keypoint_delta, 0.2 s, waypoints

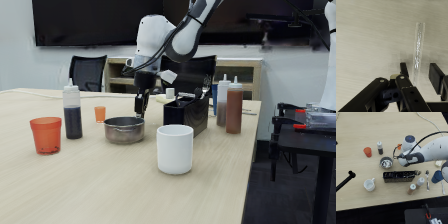R -97 237 984, -14 99 1, -10 0 -99, 32. Camera 257, 0 21 98, 100 0 0

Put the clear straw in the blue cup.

R495508500491498470497498534
